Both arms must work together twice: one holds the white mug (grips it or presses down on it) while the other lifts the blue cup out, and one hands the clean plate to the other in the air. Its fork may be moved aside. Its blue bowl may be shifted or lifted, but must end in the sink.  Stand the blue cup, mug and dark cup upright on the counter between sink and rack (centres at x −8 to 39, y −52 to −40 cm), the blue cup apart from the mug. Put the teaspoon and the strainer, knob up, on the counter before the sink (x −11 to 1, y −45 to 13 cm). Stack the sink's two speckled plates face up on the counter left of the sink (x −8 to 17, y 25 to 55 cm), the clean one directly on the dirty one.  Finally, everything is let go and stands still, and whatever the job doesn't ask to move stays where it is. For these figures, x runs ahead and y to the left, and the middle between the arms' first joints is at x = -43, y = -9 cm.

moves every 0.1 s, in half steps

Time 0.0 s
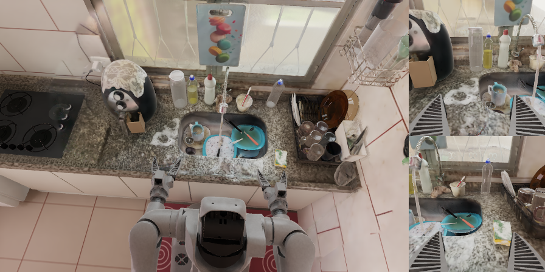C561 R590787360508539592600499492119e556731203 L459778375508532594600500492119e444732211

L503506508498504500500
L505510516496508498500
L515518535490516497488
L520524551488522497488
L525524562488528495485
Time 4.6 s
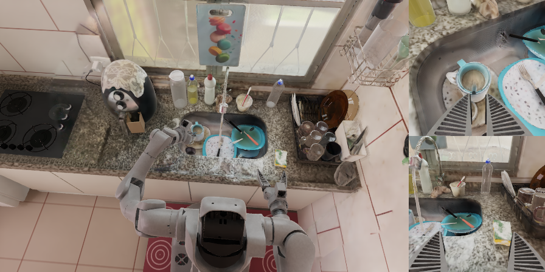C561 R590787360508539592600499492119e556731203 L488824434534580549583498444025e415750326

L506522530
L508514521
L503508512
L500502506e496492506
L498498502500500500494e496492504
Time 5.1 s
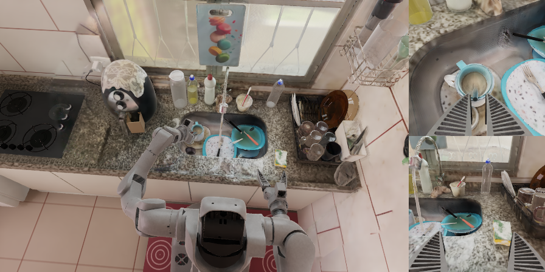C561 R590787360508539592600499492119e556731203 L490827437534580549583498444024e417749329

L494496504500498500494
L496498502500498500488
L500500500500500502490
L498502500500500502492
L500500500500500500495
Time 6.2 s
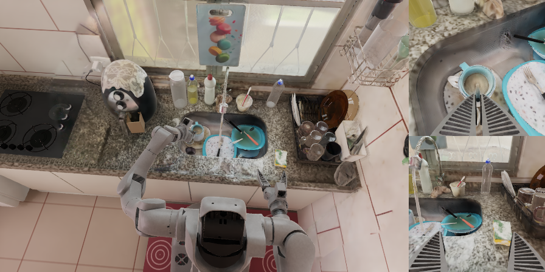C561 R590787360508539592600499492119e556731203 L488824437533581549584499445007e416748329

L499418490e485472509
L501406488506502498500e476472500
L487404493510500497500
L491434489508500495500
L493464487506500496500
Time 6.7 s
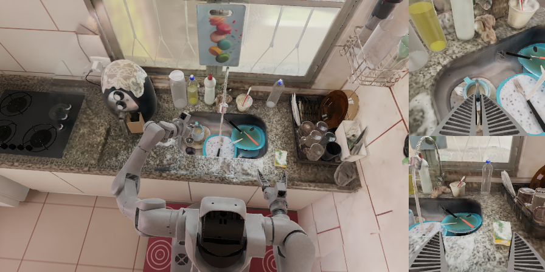C561 R590787360508539592600499492119e556731203 L488803435536577553584499445007e411744328

L497488488e477482486
L502500494e484480495
L494496504
L498496504
hold
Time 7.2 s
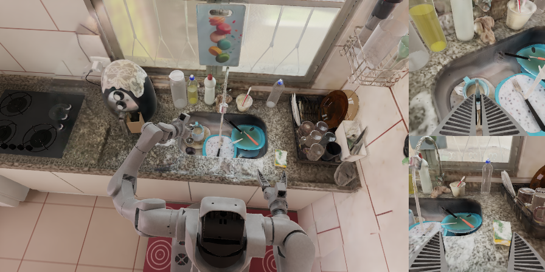C561 R590787360508539592600499492119e556731203 L487803433536576553584499445007e408742325

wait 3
L499498490502498496500
L499498482504496494500
L497500458507494487500e463500433
L495502438509490481500e451496406
L484508429509488481500
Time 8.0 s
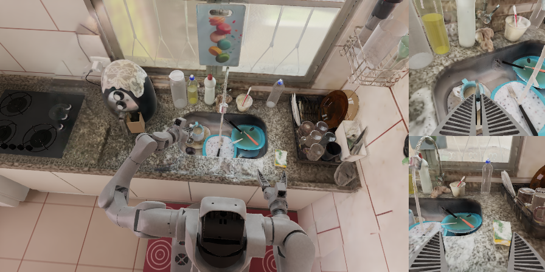C561 R590787360508539592600499492119e556731203 L486798427541567562587493450007e402742311

L492514418507488481500
L497516414504490480500
L497516414506490477500
L495518416508494479500
L497520414507498481500
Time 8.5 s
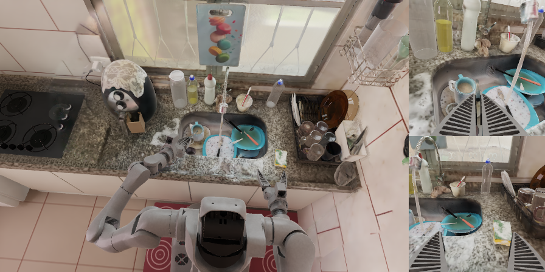C561 R590787360508539592600499492119e556731203 L484797411547553571588481456007e397744281

L495520416509504485500
L494520420511510489500
L490524423513518493500
L486526427516524497500
L485526431516528501500
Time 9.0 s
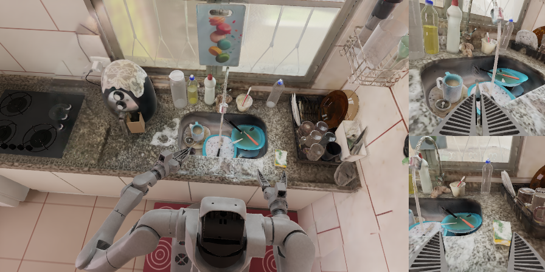C561 R590787360508539592600499492119e556731203 L483800393561539569578482440007e396738261

L483524437518528503500
L483522439518528503500
L483520439518528501500
L486520443518528501500
L486518449516526503500
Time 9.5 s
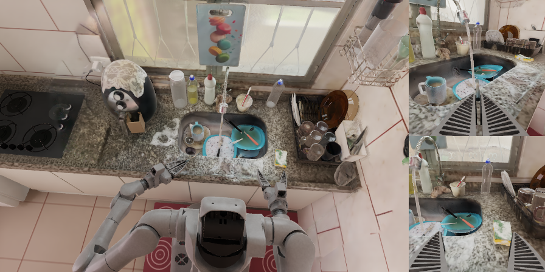C561 R590787360508539592600499492119e556731203 L479804378577529556560494420007e397736258

L493526462512518503500
L500538470508510501500
L500536480
L501528488
L502516494
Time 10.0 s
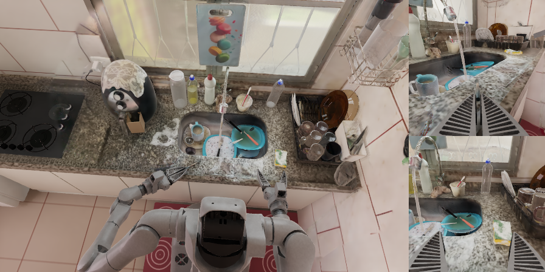C561 R590787360508539592600499492119e556731203 L479812372581526553555499417007e398740259

L500506498
L500502498500502500529
L502502498500502500529
L502500500500500500518
hold
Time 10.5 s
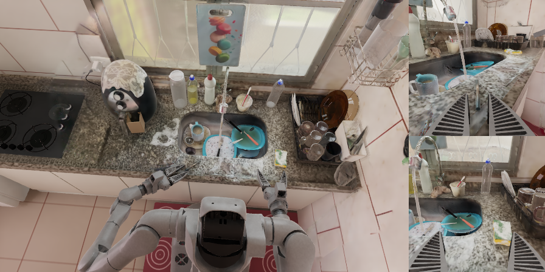C561 R590787360508539592600499492119e556731203 L479812372581526553555499416034e398740259

hold
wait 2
L498492500
L496480502500496500500
L492460505500492500510e500478470
L492446505498490500510
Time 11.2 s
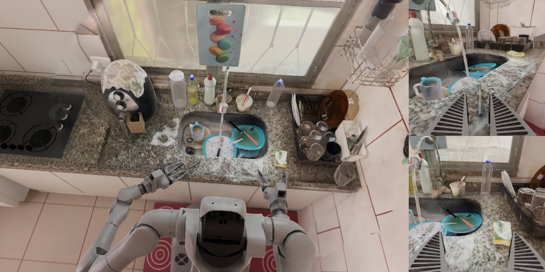C561 R590787360508539592600499492119e556731203 L478806373579527556558500418041e398737256

L494456502498492498509
L498472496498494498505
L498486500
L500494500
hold
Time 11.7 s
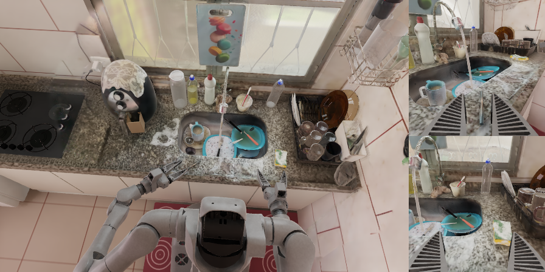C561 R590787360508539592600499492119e556731203 L478801373577527558560499420047e398734252

hold
hold
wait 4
L505502512500498502506
L512504523498498504506
L525508542495496508513
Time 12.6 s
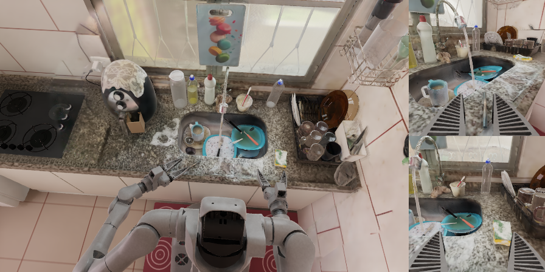C561 R590787360508539592600499492119e556731203 L478801377575529560563498422054e397734254

L531510558495494512511
L535508561495494512517
L533508566495494512512
L533506568495492512517
L531504568495490512512
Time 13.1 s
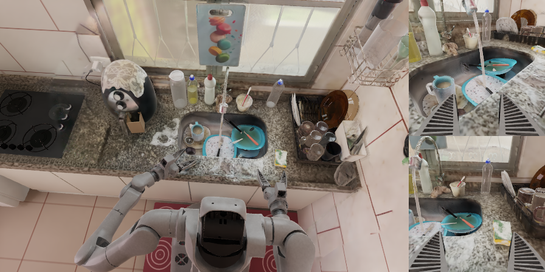C561 R590787360508539592600499492119e556731203 L486806392566541563569500428079e396738266

L531504568495488512519
L528506570495486510514
L524508572495480508512
L518512573494474506506
L515514569494468502508
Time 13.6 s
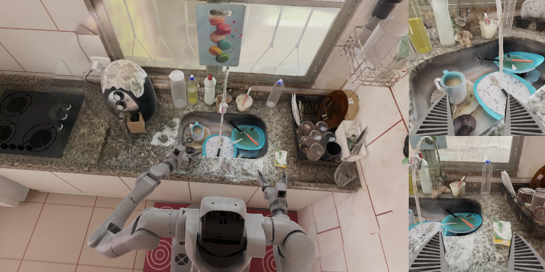C561 R590787360508539592600499492119e556731203 L491812408550551570581501442100e401749280

L511516567494464500506
L511516563492464501508
L511518561492464499506
L510520557494464498508e597576535
L512518547496470498506e593562531
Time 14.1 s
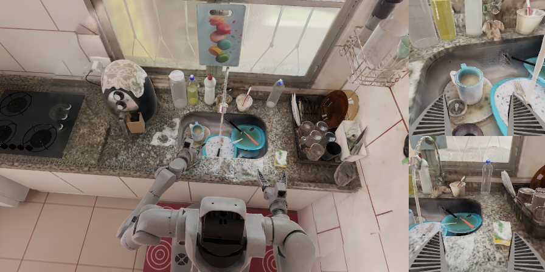C561 R590787360508539592600499492119e556731203 L492819421525557578595499470112e419768289

L511512539496476498500
L508512531496480500505
L508510527498484500505
L506508522498488500500
L503508518498490500500
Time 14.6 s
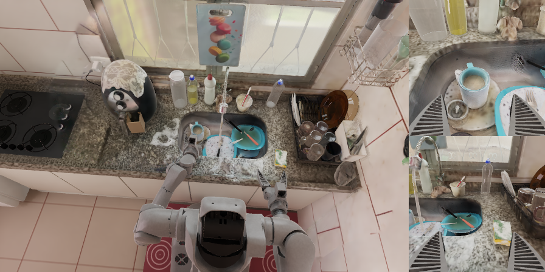C561 R590787360508539592600499492119e556731203 L493822427513560579599499485117e433775294

L503506516498492500500
L503504514498494500500
L501504512500494500500
L501506512500494502500
L503504512500492502500
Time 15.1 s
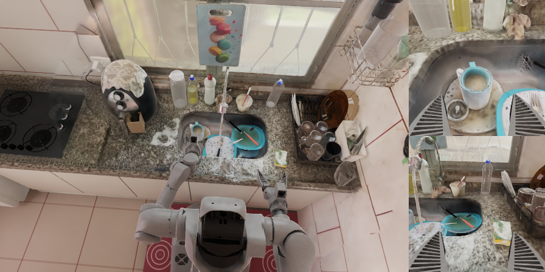C561 R590787360508539592600499492119e556731203 L494824430508561579600499491117e438776296

L503500512
L503498508
L498498506
L500498504
L500498504
L500498504
L500498504
hold
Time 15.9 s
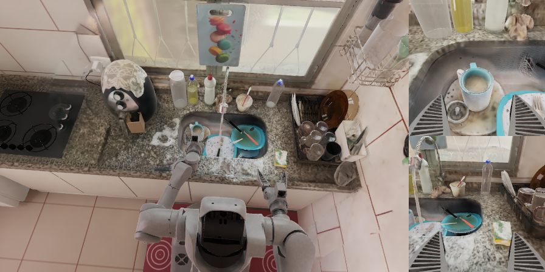C561 R590787360508539592600499492119e556731203 L494824431506561579600499493117e440777297

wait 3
L501506508
L501514516
L500528530
L501538540
L500540546
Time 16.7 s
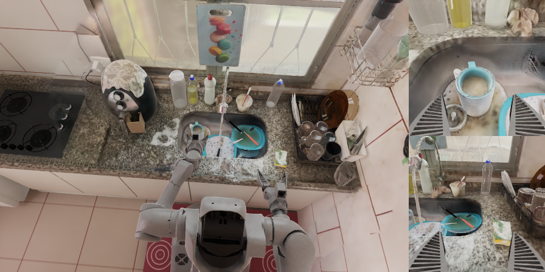C561 R590787360508539592600499492119e556731203 L495831437506561579600499493117e441776302

L498538548
L500536548500498500500
L502534548
L503524538
L500516528
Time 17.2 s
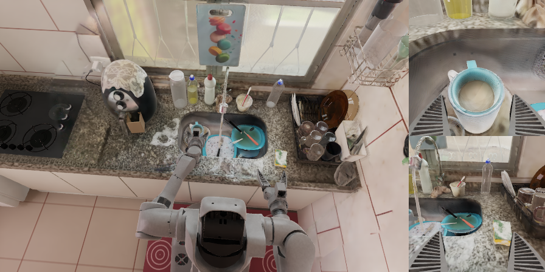C561 R590787360508539592600499492119e556731203 L495840447506561579600499493117e443774311

L501508516
L500500506
L500498502500500500494
L500500500500500500494
L500500500500500500488
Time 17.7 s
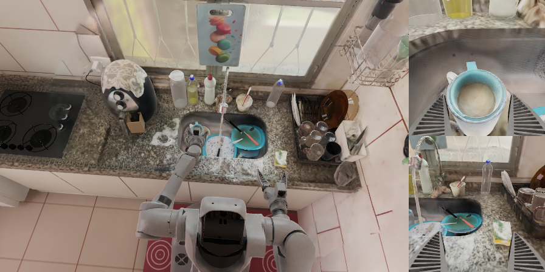C561 R590787360508539592600499492119e556731203 L495840449506561579600499494109e444774312

L500500500500500500488
L500500500500500500488
L500500498500500500488
L500500498500500500488
L500500500500500500494
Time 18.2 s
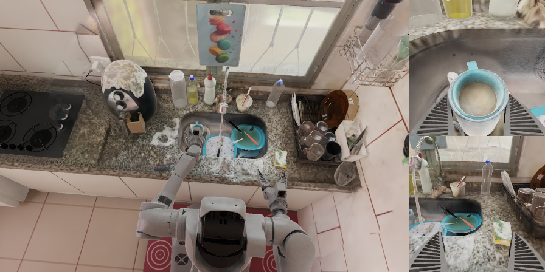C561 R590787360508539592600499492119e556731203 L495840449506561579600499494098e444774312

L500500500500500500494
L500490498500500500494
L500482496500500500504
L497456492
L497438488
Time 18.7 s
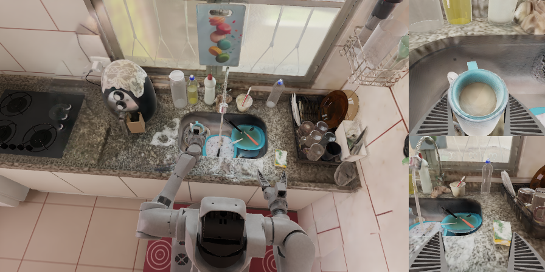C561 R590787360508539592600499492119e556731203 L495834447506561579600499493098e443774311

L500420480
L502412472
L506416469
L508428471
L506452479
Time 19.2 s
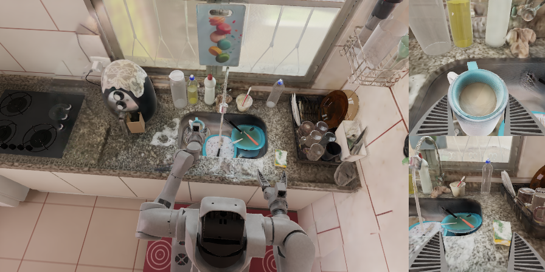C561 R590787360508539592600499492119e556731203 L495815441505561579600500493098e444775308

L505468488
L502486494
L502494498
hold
hold
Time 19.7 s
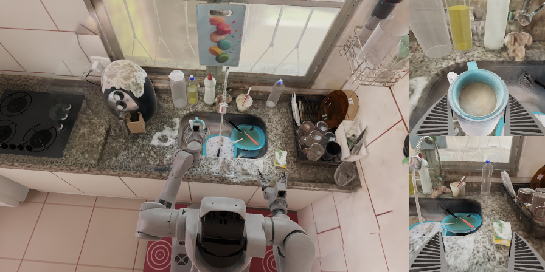C561 R590787360508539592600499492119e557731203 L496813440506561579600499493098e445775307

hold
hold
R494500504500496500500 L502496496500504500500
R490498507498492498500 L501494492500510500500
R477496516496482496494 L505488482500520500500
R464492523494472494494 L504482472500528500500
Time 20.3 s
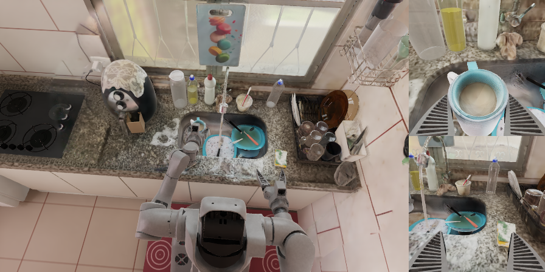C561 R587787362500542591600497501114e561736204 L497810437515561578599498483098e438773307

R454490530494466494490 L503478466500534502500
R450488534494464494493 L503476464500538504500e394448504
R451486536494462494490 L503476462500538504500e388434509
R451484536493462492494 L494472468502538504500
R451484536493462492490 L496470470502538504500
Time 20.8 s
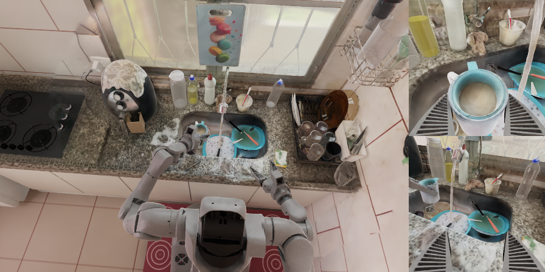C561 R576786369475549583594493533097e583753216 L501805427540561568587497451098e416761307

R451484536493462492493 L500472468502536504500
R455486536493464492490e619548609 L502474470502536502500
R457486535493464490494e617530615 L504478470502538502500e437412509
R459488535493462490490 L500486474502538502500e449416512
R459486535495462490493 L498492476502536504500
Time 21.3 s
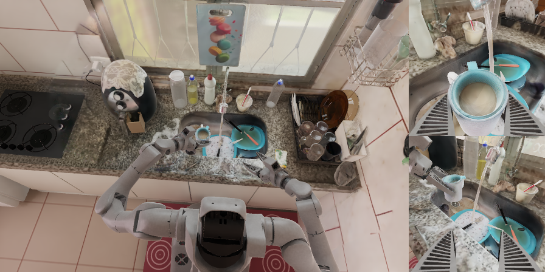C561 R563784377453557567578491562079e609762244 L505800416562561550565497424097e401742309

R459486535495464490490 L500496478502536504500
R458486533493464490494 L504496480504536502500
R463484537493464490490 L505494482504536502500
R465484539493464490493 L506496479502538502500
R465480539495462490490e564436623 L507492483502538502500
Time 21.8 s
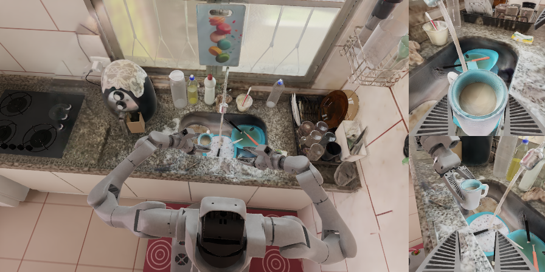C561 R551783383438565544553494585062e627756274 L508801407575561526535497406097e398732315

R465476543497464490494e551428620 L507488485504536500500
R470474547497464490490 L509486485504536500500
R470466548499464492494 L513490481504536500500
R474458554501468492490 L513488485504534500500
R478460554504474494493 L511490487504530500500
